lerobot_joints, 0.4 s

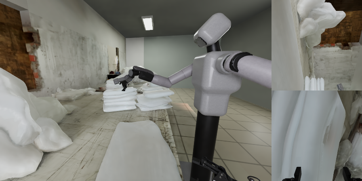R joints 58 4 -27 -53 -92 57 68, 695 -275 235, 60 -55 -59, 44 -40 81, 70. L joints 57 39 -33 -75 -100 48 -67, 219 482 110, 91 -42 0, 0 0 100, 70. Camera 350 794 426, 18 -96 -20, -98 -18 0
{"right_j1.pos": 58.2, "right_j2.pos": 4.5, "right_j3.pos": -27.3, "right_j4.pos": -53.2, "right_j5.pos": -91.7, "right_j6.pos": 57.0, "right_j7.pos": 68.3, "right_grip.pos": 99, "left_j1.pos": 56.7, "left_j2.pos": 39.2, "left_j3.pos": -32.6, "left_j4.pos": -75.3, "left_j5.pos": -100.4, "left_j6.pos": 48.0, "left_j7.pos": -66.5, "left_grip.pos": 100}

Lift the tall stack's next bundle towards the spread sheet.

{"right_j1.pos": 60.3, "right_j2.pos": 3.5, "right_j3.pos": -22.7, "right_j4.pos": -50.0, "right_j5.pos": -92.6, "right_j6.pos": 53.6, "right_j7.pos": 70.5, "right_grip.pos": 99, "left_j1.pos": 56.7, "left_j2.pos": 39.2, "left_j3.pos": -32.6, "left_j4.pos": -75.3, "left_j5.pos": -100.4, "left_j6.pos": 48.0, "left_j7.pos": -66.5, "left_grip.pos": 100}
